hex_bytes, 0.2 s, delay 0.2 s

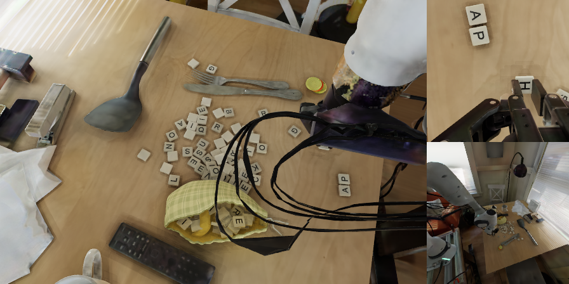R 202 499 257, 2 100 0, -97 2 23, 17. Camera 539, -1 89 45, 100 1 0

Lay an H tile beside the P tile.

8437C38358028007B2FEF
